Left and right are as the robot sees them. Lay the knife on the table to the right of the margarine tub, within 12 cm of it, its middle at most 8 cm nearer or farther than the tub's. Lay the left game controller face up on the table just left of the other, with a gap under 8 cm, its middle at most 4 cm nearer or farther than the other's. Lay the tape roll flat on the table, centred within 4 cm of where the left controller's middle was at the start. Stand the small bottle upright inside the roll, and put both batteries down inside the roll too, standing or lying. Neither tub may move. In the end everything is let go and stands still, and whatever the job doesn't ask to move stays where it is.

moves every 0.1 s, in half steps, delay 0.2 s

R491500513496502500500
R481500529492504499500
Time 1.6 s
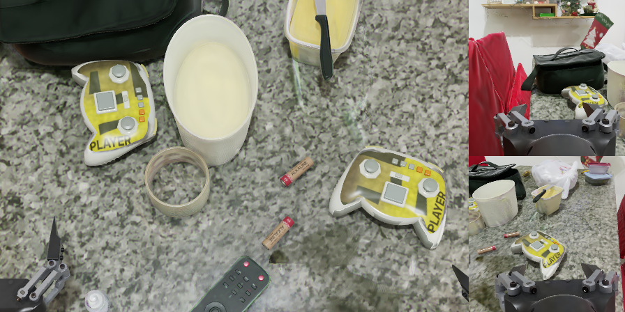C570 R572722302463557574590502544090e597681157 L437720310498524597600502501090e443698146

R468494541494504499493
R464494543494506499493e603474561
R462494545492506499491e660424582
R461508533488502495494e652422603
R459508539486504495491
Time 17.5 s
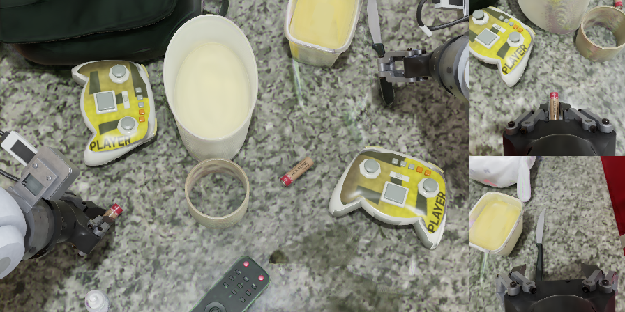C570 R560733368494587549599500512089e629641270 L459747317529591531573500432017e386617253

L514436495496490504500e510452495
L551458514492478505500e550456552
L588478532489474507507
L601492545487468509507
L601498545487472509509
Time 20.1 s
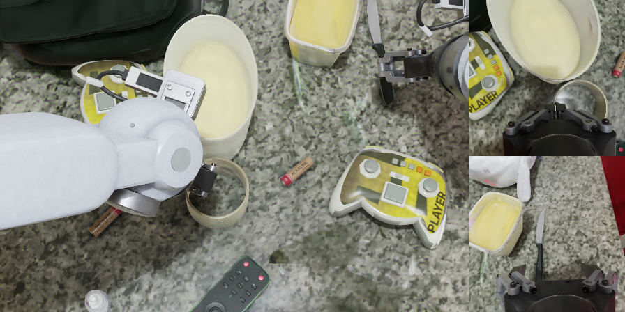C570 R560733368494587549599500512089e629641270 L486743328509597524593500464004e417613279

L498504498
L498504498
L498504498
L498504498
L498504498
L498484498
L498466496
L521440488
L544426478
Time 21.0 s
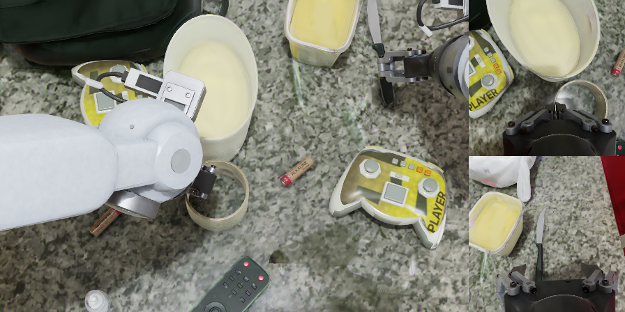C570 R560733368494587549599500512089e629641270 L486742327509597523593500464004e417613279

L578446455
L600472438e528524521
L609494423e533558531
L615504420
L600518430
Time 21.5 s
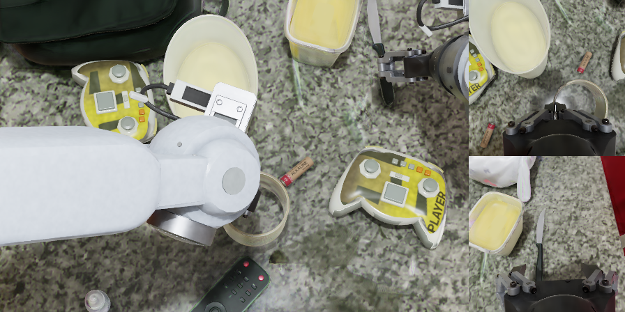C570 R560733368494587549599500512089e629641270 L500731317507597525594502465004e422610280

L583528443e544584528
L554530460e517600517
L543530470
L521514492
L508502499e498518500
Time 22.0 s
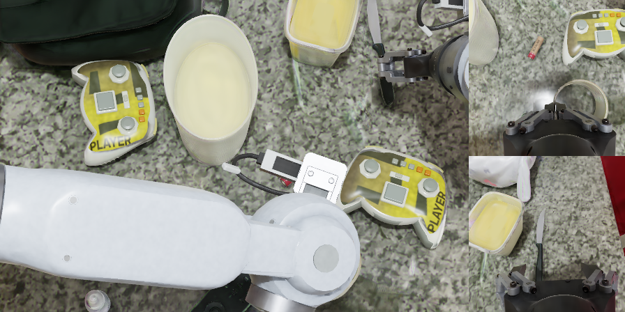C570 R560733368494587549599500512089e629641270 L520737302508597524593501464004e432627287

L502498504e494514499
hold
L502498504
L500496504
L500498502
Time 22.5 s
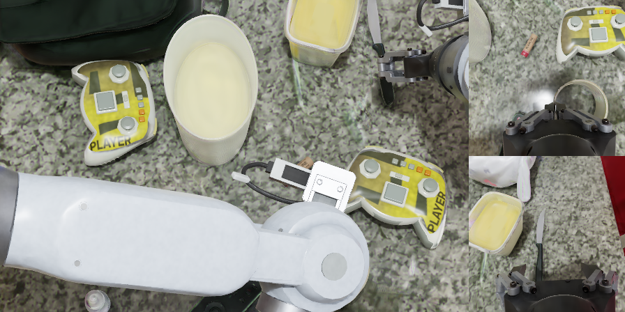C570 R560733368494587549599500512089e629641270 L522738301509597524593500464004e433631287

L500498502
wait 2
L500510502
L502522502
L500528498e488558495
L502524496e485566493
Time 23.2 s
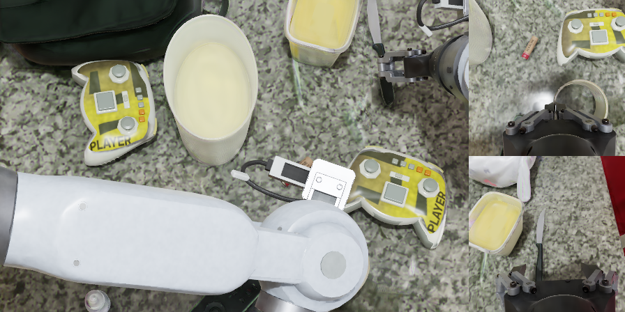C570 R560733368494587549599500512089e629641270 L522739302509597525593500464004e433632287

L503518494
L502510498
L500506500498500500518
L500506498498500500518e492526495
L500504498500500500515e492524495
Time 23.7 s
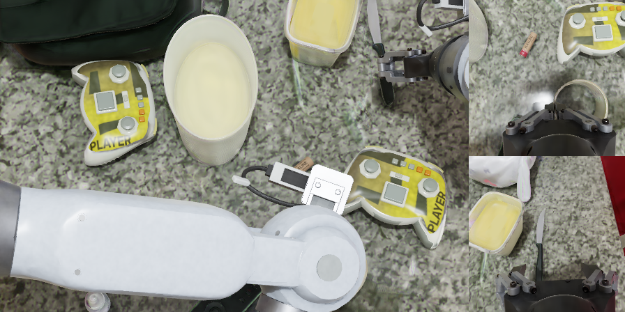C570 R560733368494587549599500512089e629641270 L522743302509597524593501464005e431640286

L500504496498500500505
hold
hold
hold
hold
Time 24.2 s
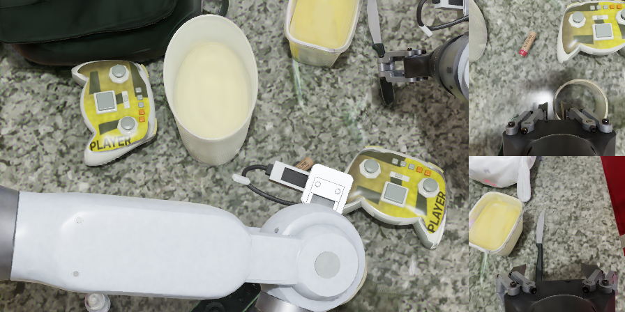C570 R560733368494587549599500512089e629641270 L522743302509597523593500464021e430643286

L498480496
L497460490
L470438501
L443430511
L406450538506506497508e397468457
L391476553508512495508e379478437
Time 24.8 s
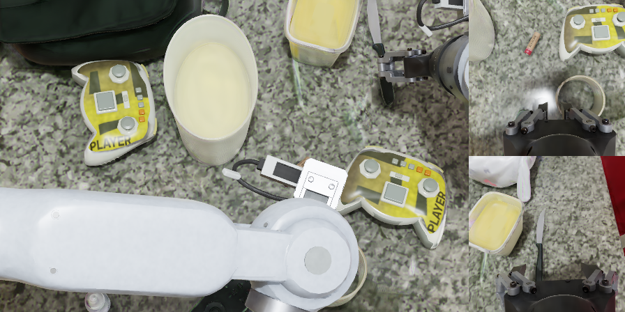C570 R560733368494587549599500512089e629641270 L518735301509597523593500464021e425639283

L376494560506512497515
L378496562506514497511
L376498564506514497516
L376500564508514497511
L378500566508512497516e449424439
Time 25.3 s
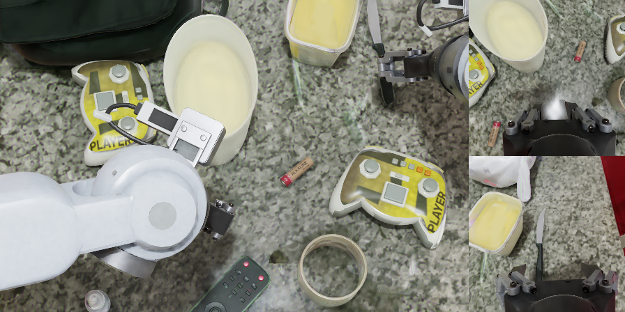C570 R560733368494587549599500512089e629641270 L490730316516595527588499452038e398632268

L374500565508512497511e464418449
L378508566508510499514
L387518556506508499509
L427528536504506500509
L458536520504504500505e506486504
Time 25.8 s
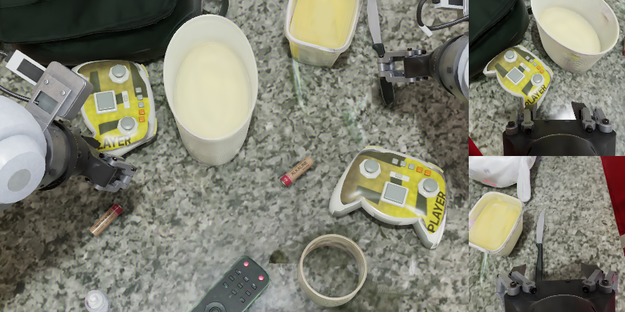C570 R560733368494587549599500512089e629641270 L461731332525592532580499440059e385622253

L490526503e511482511
L490508501
L500498504
hold
hold
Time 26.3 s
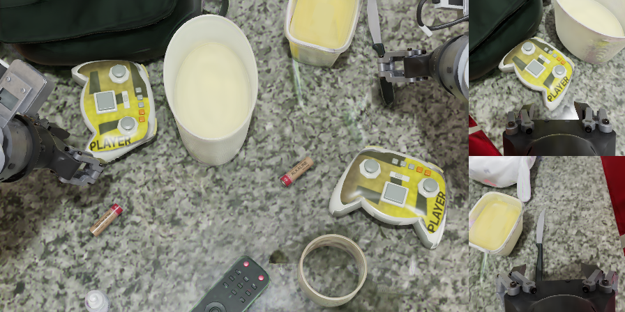C570 R560733368494587549599500512089e629641270 L453736335526591533578500438065e385620253

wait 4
L505516506
L509534513
L511546511
L509548511e533496539
L507540511e533488537
L499532508
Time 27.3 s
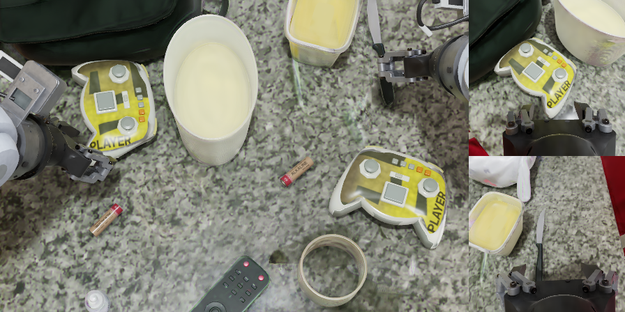C570 R560733368494587549599500512089e629641270 L456742338526591533578500438065e388622257

L499520508
L502516500
L502510498498500500460e517484513
L502506498498500500460e519478514
L496500500500500502460
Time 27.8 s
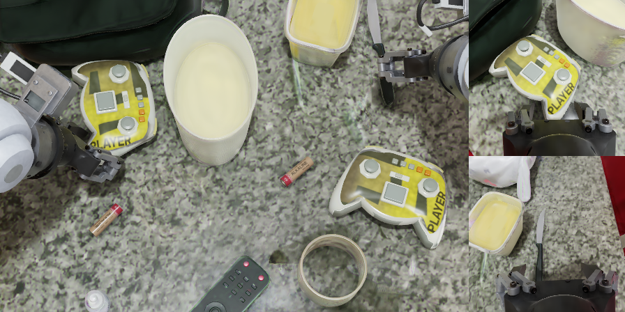C570 R560733368494587549599500512089e629641270 L457748340526591533578500438060e393622262

L496500500502500500460
L498500500500500500460
L498500500500500500460
hold
L498478500
